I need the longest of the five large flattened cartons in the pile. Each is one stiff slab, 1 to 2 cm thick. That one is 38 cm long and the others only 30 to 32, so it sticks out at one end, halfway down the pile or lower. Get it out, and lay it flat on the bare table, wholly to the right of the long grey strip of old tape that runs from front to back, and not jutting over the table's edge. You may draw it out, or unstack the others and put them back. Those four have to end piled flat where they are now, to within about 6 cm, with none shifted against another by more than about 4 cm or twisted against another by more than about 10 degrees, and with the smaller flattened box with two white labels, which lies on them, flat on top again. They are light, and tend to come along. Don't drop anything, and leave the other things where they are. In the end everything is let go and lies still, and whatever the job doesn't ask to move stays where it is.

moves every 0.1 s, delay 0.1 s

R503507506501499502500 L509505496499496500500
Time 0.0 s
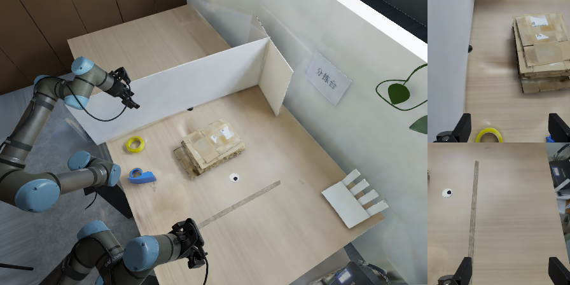C558 R488728290545587522545499411088 L406731453542588519545498411088

R505513512502498504500 L519510493499493500500
R510524521504497507500 L535519486498487501500
R512529526505496509500 L544524484498483501500
R516538533506495512492 L555530479497478501500
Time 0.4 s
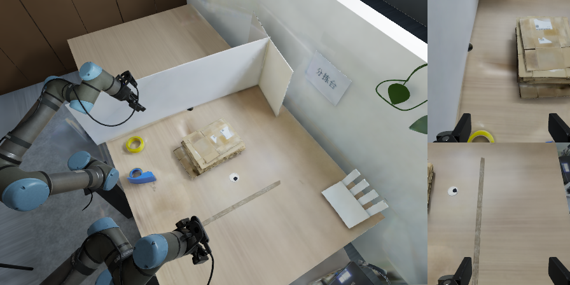C558 R490733295539588526548505412088 L415735450540589523555497416088

R518541537507495513492 L560532477496477501500
R519545540507495514488 L563534475496476502500
R519545540507494513495 L563533476496476502500
R519546540507494514492 L562533476497476501500
